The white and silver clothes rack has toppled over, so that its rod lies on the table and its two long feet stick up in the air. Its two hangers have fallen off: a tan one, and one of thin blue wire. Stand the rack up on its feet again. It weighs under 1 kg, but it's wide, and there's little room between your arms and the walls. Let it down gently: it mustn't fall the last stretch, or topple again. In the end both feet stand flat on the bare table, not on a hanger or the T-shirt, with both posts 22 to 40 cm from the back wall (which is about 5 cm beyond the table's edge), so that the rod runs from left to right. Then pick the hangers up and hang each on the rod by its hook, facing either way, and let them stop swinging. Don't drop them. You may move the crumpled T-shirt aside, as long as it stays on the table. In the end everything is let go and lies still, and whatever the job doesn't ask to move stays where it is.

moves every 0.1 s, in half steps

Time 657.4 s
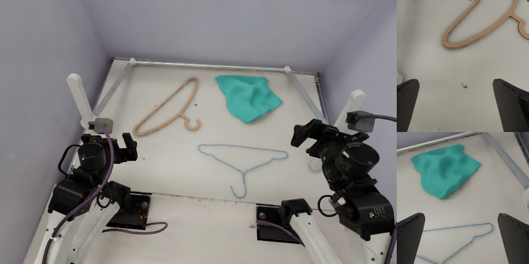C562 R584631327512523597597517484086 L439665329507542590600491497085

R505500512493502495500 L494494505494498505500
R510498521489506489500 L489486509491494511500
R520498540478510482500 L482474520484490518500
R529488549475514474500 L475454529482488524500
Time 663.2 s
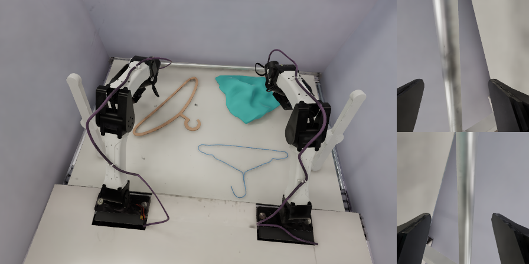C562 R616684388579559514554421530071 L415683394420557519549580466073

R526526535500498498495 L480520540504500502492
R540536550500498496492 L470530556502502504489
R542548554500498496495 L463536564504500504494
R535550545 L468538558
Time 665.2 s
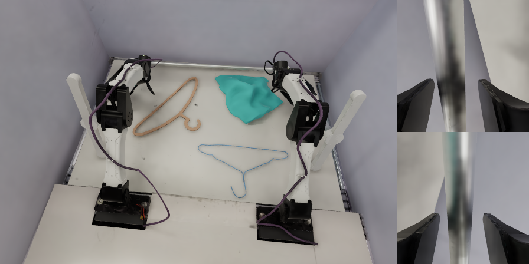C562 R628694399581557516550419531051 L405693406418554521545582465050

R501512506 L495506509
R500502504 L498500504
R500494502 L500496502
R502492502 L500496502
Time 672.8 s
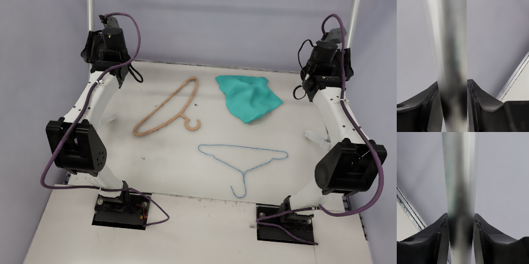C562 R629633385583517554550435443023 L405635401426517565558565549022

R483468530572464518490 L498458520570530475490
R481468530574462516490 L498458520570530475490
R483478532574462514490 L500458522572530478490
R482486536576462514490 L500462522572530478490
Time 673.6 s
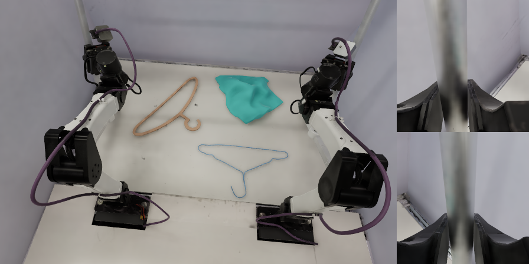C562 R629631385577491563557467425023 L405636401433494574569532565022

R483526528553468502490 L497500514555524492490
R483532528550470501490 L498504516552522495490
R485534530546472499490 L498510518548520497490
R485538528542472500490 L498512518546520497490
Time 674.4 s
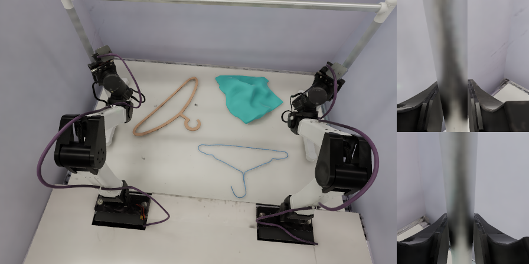C562 R629640385575471559559491420023 L405645402433475570571508570022

R486520518516474496490 L497496508521518506490
R486522516512476495490 L497496510517518506490
R486524518508476495490 L497498510513518507490
R486524518508476495490 L497498510511518507490
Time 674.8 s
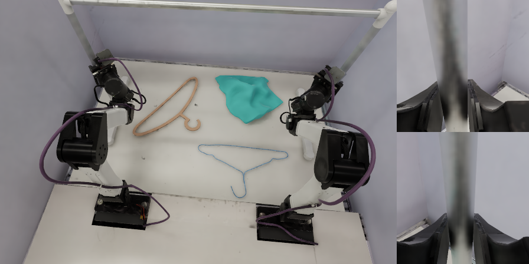C562 R629641385575469558559494420023 L405647402433472569571505570022

R486526518506476495490 L497502508509518507490
R486530518504476496490 L497506510509518507490
R486532518504476496490 L497506510507518507490
R486530518502476496490 L497506510507518507490
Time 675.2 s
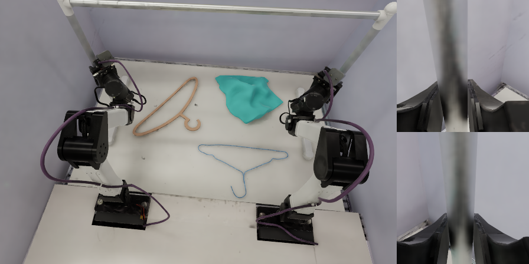C562 R629642385575467557559495420023 L405647402434471569571504570022

R486530518502476496490 L497506510505518506490
R484530518500476498490 L497506510505518506490
R484530518500476498490 L497506510505518506490
R484530518500474498490 L497506510505518506490
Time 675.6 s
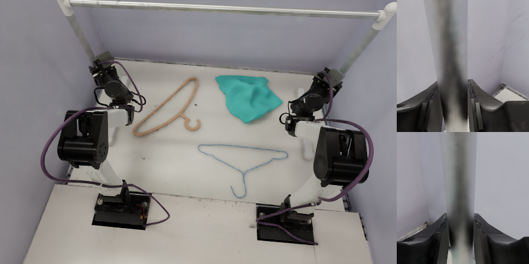C562 R628642385574465558560495420023 L405647402435470569572504569022

R484530520498476498490 L499506512503516506490
R486530520498480500490 L501506512502514504490
R488530519494484503490 L503506512500512502490
R490530519494486503490 L503508512498510502490
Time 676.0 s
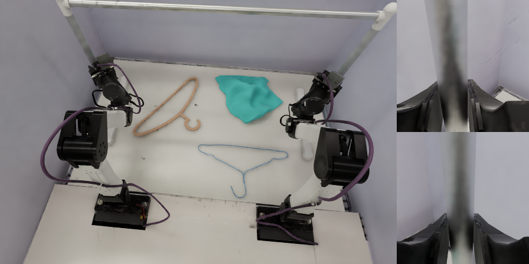C562 R628641385570463560564495423023 L405647402438467571574504567022

R490530519494486503490 L505508512498508500490
R490530517494488505490 L503508510498506500490
R490530517492490505490 L503508510498506500490
R490530517492490505490 L503508510498506500490
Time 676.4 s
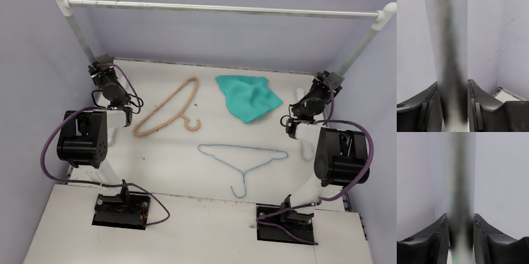C562 R627641385569462561565495424023 L405647402439467572575504566022

R492530515492490505490 L503508508
R492530515492492505490 L505508508
R493530513492494505490 L505508506
R493530513492494505490 L504508504
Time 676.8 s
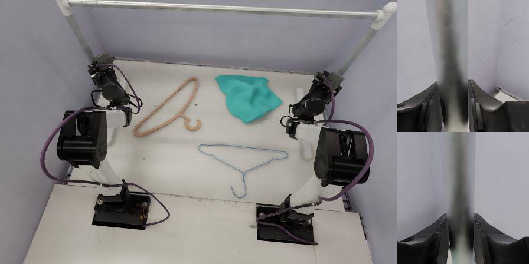C562 R627641386568462562566496425023 L405646403440466572576504565022

R493530513492494505490 L504508504
R493530513492496505490 L504508504
R493530513490496505490 L504508504
R493530513490496505490 L504508504
R493530513490496505490 L504508504
R493530513490496505490 L502508504
R493530513490496505490 L502508502
R493530513490496505490 L502508504
R493530513490496505490 L502508502
R497516506496498502490 L502504502
R498502500500500500490 L500502500500500500490
R498504500500500500540 L500502500500500500540
R498504500500500500540 L500500500500500500540
R498502500498500500540 L500500500500500500540
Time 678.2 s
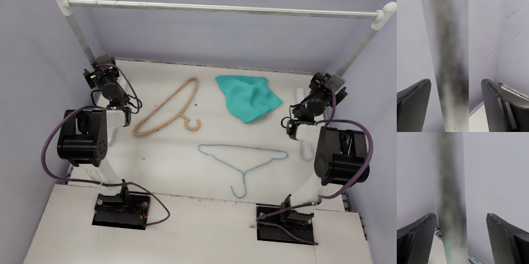C562 R630645385571465561565498424061 L403650403439470573576506565060

R486482503499498494527 L507480493506500503528
R479468506501496492524 L511464491512502503524
R481466506501496490515 L511462491513502505516
R484468504501496492500 L511462491513502505500
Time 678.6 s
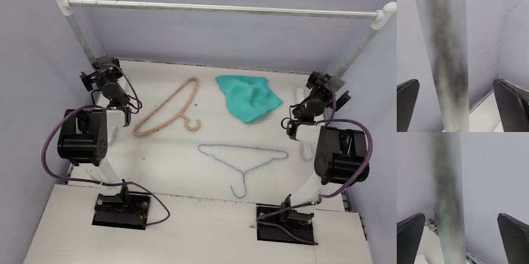C562 R630646385571466561564497423086 L403652404439472574576506565086

R486468503503496492500 L509462491513500505500
R488468503505496493500 L507464491512500503500
R492470501506498495500 L505470491508500503500
R472474487502498504500 L526478479502502498500
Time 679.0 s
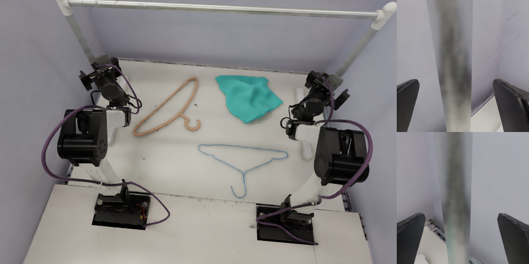C562 R628644385570464562565495424086 L403649403439468572575504566086

R453480475499498510500 L547486465495502490500
R437496458494500517500 L561498447487502487500
R436524442484502522500 L560514441480500484500
R445556439474506523500 L550532442474496483500
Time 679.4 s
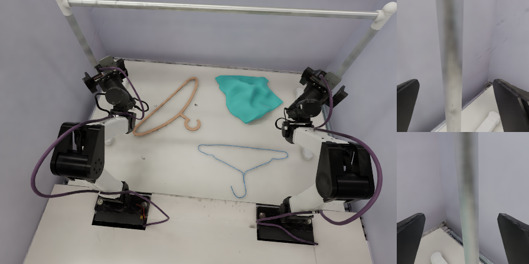C562 R616635380568465564569500427086 L413642394440470574578500563086

R449576441462506518500 L551554448463498488500
R451584441453506513500 L557566454455502493500
R467582455457506509500 L543566467457504496500
R484582478452504499500 L538568502456510505500
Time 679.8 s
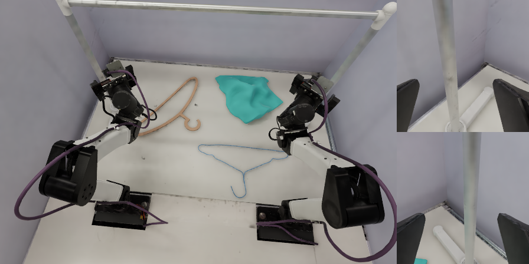C562 R607638372568476569570495429086 L422644386441481579579504561086

R494584499447502490500 L536572532453516513500
R495592511440496482496 L546578551448524518494
R490586515437492478500 L561572564448534520494
R486580518439486474495 L567564567450540517493
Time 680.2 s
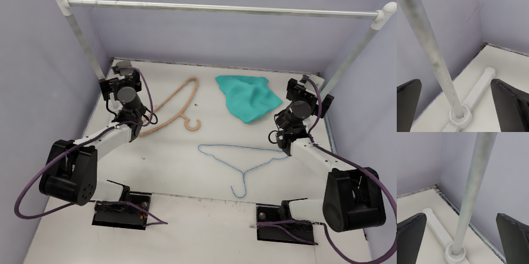C562 R606645373565486574570475434082 L427653390449493586583521552080

R482574520439484474500 L571562565452542517500
R482570520441482474500 L570568557450542517495
R480566518441480474500 L572572551448542518500
R480562516443480476495 L571576543447542516495
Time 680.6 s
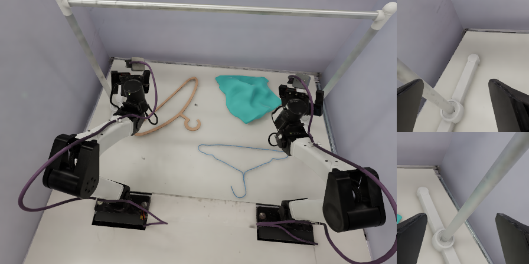C562 R603653376557499582571451450080 L435659396465508593589535531075

R479560514445478476495 L570576537449542515500
R481560512445478476495 L571578529449544513500
R481560508447478475500 L571580523449544511500
R481560506447478475500 L570578515449542509495
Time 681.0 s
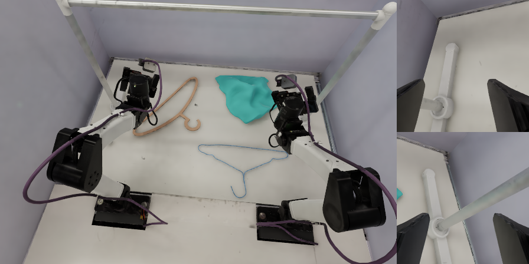C562 R599660377547513587569433472075 L443668399481525595590544506072

R480560502449478477500 L569578509449542507495
R480560500449476477495 L568578499448542505494
R481560496450476479495 L565578491446542506500
R481562494448474479495 L562578481446540504495
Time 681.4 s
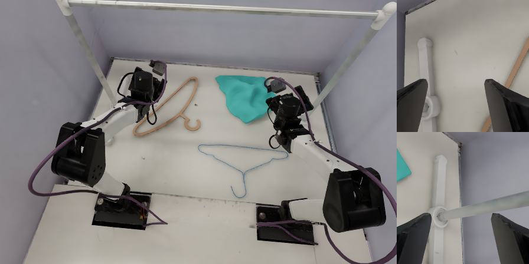C562 R596667377538528588564423497070 L451676399498544590587545480065

R481560490450474479500 L564574475446540502500
R480560486450472479500 L561574467446540500495
R480560482450472481500 L560572461445538498500
R480560478450472481495 L557568454445538496495
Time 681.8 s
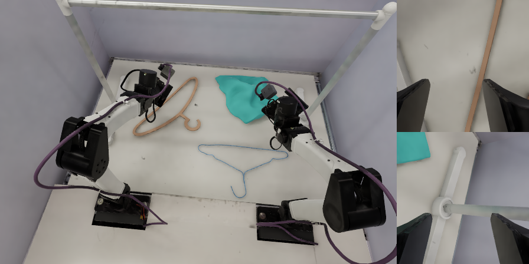C562 R592674375528544585555420524069 L459684395512562577582538457060

R479556476452472483495 L559562446445538496500
R479556472452470483494 L556558438443538494495
R481556468450470485500 L555552432443536492500
R480556464450468485500 L553548428443534490495
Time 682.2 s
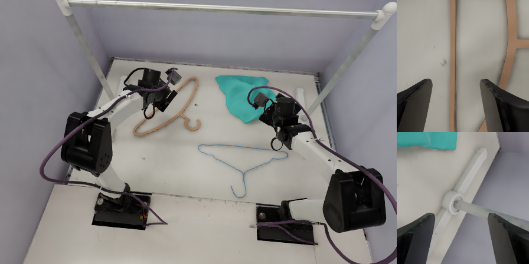C562 R589680371519560578543423548063 L465689388525576560574524438055

R478554462450468487500 L550544420440532488500
R477556456451466489500 L544536425446528488500
R477554452451466489500 L539528430451524489500
R478554446451466491494 L526522445463518492500
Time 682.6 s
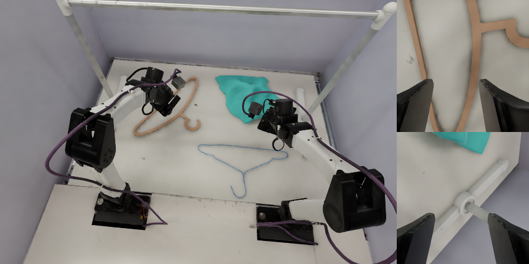C562 R585686365510574567529434569062 L470692381535584541567508426052

R478552442451464491494 L520516462473512495500
R477548438451464493493 L513512472479508496500
R477546434451464495500 L510510481484506498500
R476542430451464497495 L510508485486504497500
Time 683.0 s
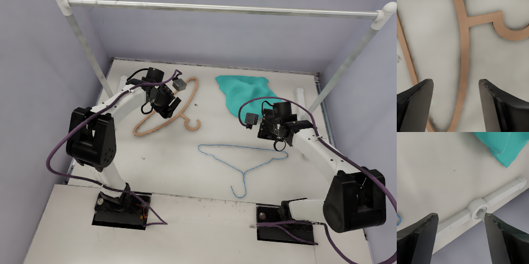C562 R582690358501585552513448584054 L471692378537586536565503424052

R476540424452464499500 L509508489488504497500
R475536418450462499500 L509508491490504499500
R475534414450462501500 L505508489492502499500
R474528410448462503495 L503504492
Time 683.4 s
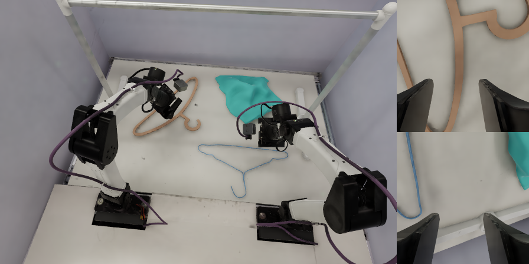C562 R578693348492593535497465594051 L472693377538587531564499423052

R474528404448462505495
R473522398447462508494
R475520396449464509500
R483516415457474509500 L498498504
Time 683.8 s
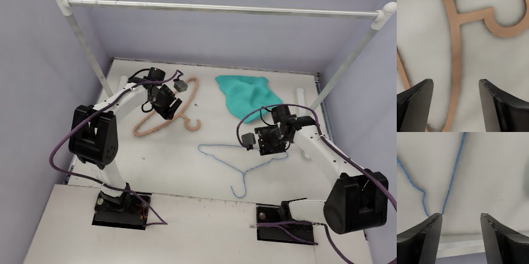C562 R574694338484598515480482596045 L472694376539587530564498423052

R486512421461478508500 L500498504
R486508427465482508500 L500498504
R488506429467484508500 L500498504
R491506433468486505500 L500498504
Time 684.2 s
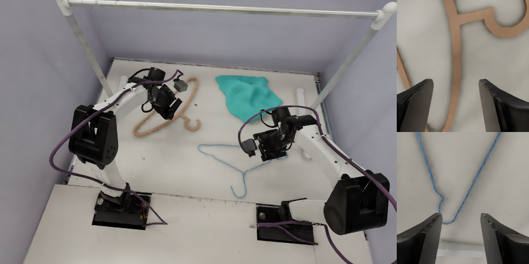C562 R572693332479598504471490595045 L472693376539587530564498423052

R494506444472490505500
R495506450474492503495
R495506452474494503495
R495506452474494503500
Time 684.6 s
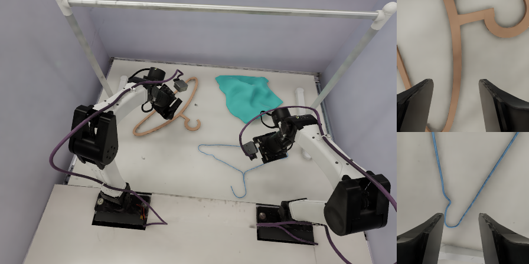C562 R571693328477597498466494594041 L472693376539587530564498423052

R495506450474494503500
R497506450474494503500
R497506454476496503500
R500506462478498502500
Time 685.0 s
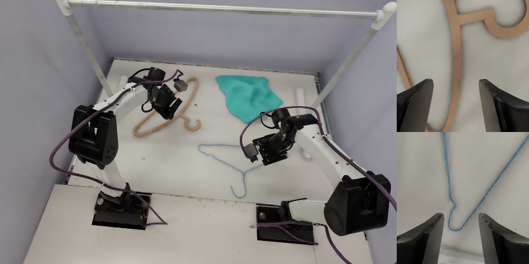C562 R570692326475597493463497593041 L472693376539587530564498423052

R502506466480500500500
R503508470482500500500
R505508469482502498500
R505510471482502498500
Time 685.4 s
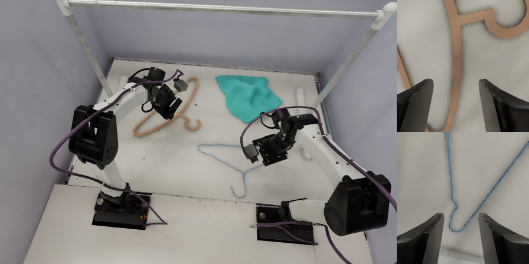C562 R570692325474596491462498593041 L472693376539587530564498423052

R505508473484502498500
R504508481488502499500
R503508488492502499500
R501504494
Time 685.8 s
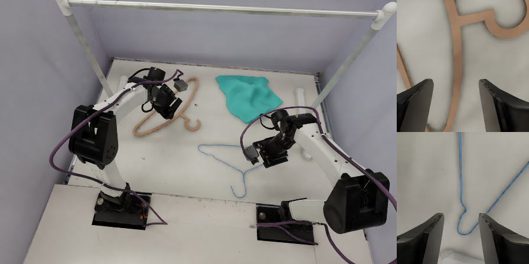C562 R570692322475596486462504593041 L472693376539587531564498423052

hold
hold
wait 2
R500530500 L505528506
R500558498 L511552511
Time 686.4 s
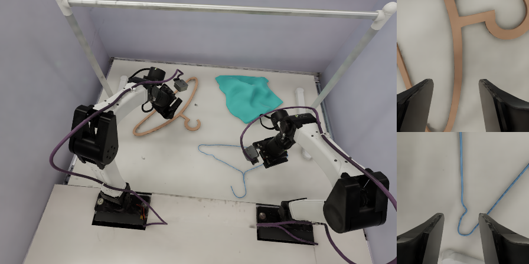C562 R570694322475596486462504592041 L473694377539587531564499423052

R500558498 L511554509
R500564496 L508566503
R499556506 L504566496
R498560504 L504566496
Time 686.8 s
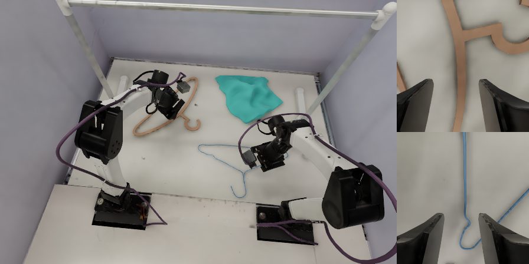C562 R570702320475596484462506592041 L475700380540586532563500422052

R498544504 L499554490494498503500
R498538504 L499548488494498503500
R499532506 L495544486494498503500
R500536500 L494546485494498503500
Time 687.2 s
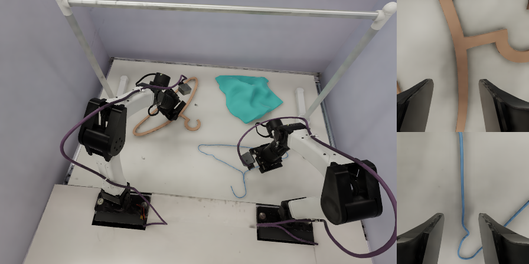C562 R570707321475596485462504593041 L476704382540586533563500422052

R500534498 L492550481492498503500
R500532498 L492548479492498503500
R500530498 L492544479494498503500
R500530496 L492542479494498503500
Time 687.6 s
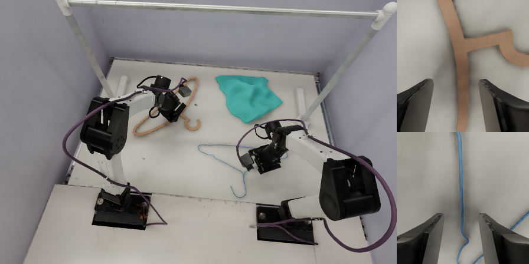C562 R570710321475596485462504593041 L476708382540586533563500422052

R500528496 L492540479494498503500
R500520496 L492536479492498503500
R500516496 L492530479492498503500
R499512494 L492526479492498503500
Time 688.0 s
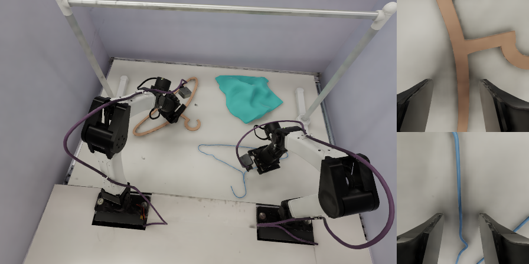C562 R570712322475596486462504593041 L476710382540585533563500422052

R501512492 L492524477492498503500
R501512490 L492524477492498503500
R501512490 L492522479492498503500
R501510490 L494518485494498503500
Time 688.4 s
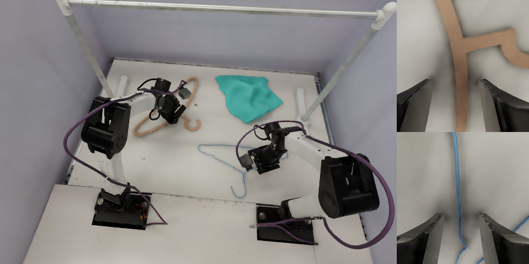C562 R570712322475596486463503593040 L476711381540586532564500423052

R501510490 L494516485494498503500
R501510488 L494516485494500503500
R501510488 L494516485494500503500
R501510488 L494516485494500503500
R501510490 L494516485494500503500
R501510490 L494516485494500503500
R501510488 L494516485494500503500
R501510488 L494516485494500505500
R501510488 L494516485494500505500
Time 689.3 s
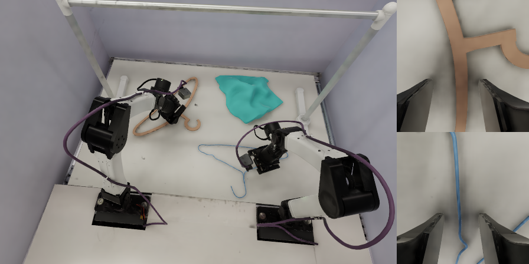C562 R570712322474596487463503593040 L476711381540586533564500423052

R501510490498502498460 L494516485494500505460
R501510490498502498460 L494516485494500505460
R500500500500500500474 L500500500500500500460
L500500500500500500486
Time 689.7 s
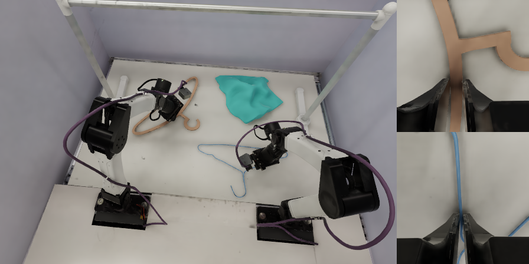C562 R570712322474596487463503593003 L476711381540586533564499424014

L500500500500500500487
L500500500500500500487
L498500500500500500487
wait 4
R500480500 L500482500
R500462500 L500462500
R500434500 L500434500
R500408504 L500408500
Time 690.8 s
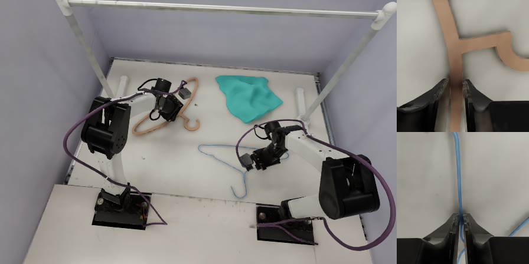C562 R570709321475596485463505593003 L476710380539587531565498424014

R499396510506500501498 L500386502
R500398504 L503370510508500497490
R502430496 L503388512510500497490
R503456492 L503416508508500497490
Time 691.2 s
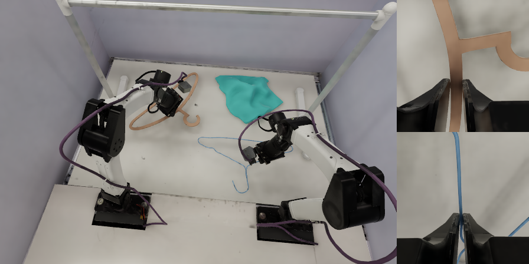C562 R570697323475596487463503593003 L476700380539587531565498424014

R501476492 L502442504506500497490
R500480500 L502454504
R499480506 L503452510508500497490
R499480508506500501498 L505450512510500497490
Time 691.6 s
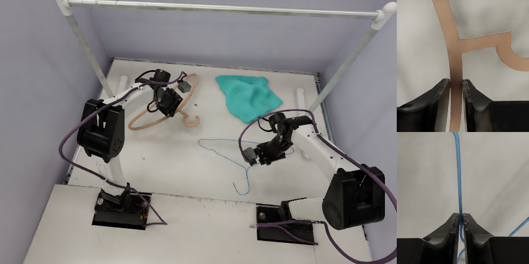C562 R570697321475596485463505593003 L476699379538588529565497424014

R499480508506500501498 L505452514510500497490
R499484508 L505460512510500497490
R500492504 L503476508506500497490
L502496502
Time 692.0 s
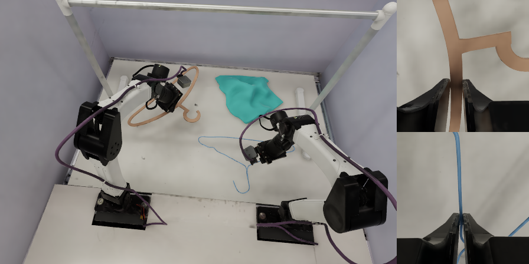C562 R570694322475596487463503593003 L476693381540585534565500424014

L500508498
L500508498
L500508500
L500508500
L500508500
L502508500
L502508500
L500508500
L500508500
L504500500500498496490
L506494499499494492490
L510486501501488488490
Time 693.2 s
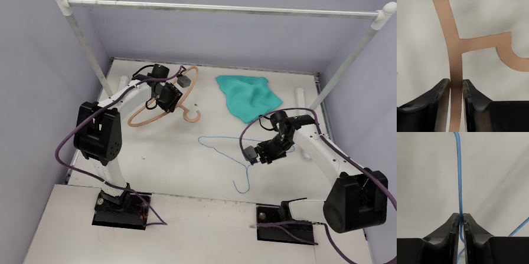C562 R570694322474596487463503593003 L476692381540585533566499425013

L514480501502486482490
L518472502503482476490
L522464500505480469490
L524456495506478465490
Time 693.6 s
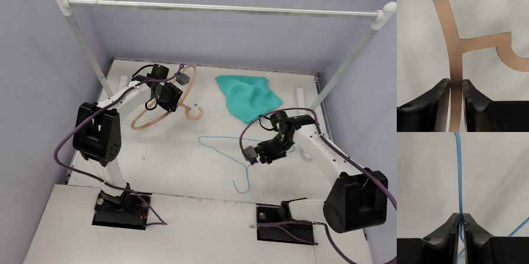C562 R570694322474596487463503593003 L479691381543583536572493431013

L524448497506476461490
R497498506502508502498 L524442499508476459490
R493494513504516504498 L524442501506476459490
R488492521509528507498 L524444497506478459490
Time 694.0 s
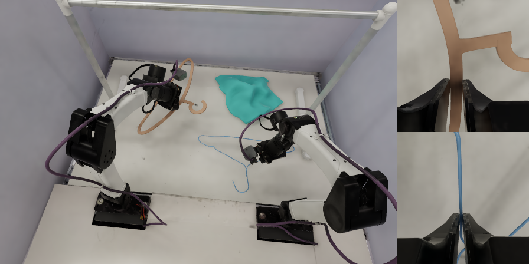C562 R569694323474596488465502594003 L482685381550575543578482440013

R485488530513538509498 L522444498504478457490
R480486536515548512498 L520442496504480457490
R478482541518554516498 L518438498503480455490
R476482543516558520498 L516436498503480455490
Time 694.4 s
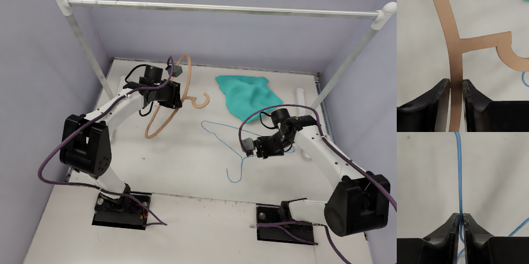C562 R567693327468595500484495599003 L486679380557567548580468448013

R474482541514558523498 L514434497503482455490
R470482539513558525498 L514434495503484455490
R470482539513558529498 L513432493503484453490
R468478540511556531498 L513432491503486453490
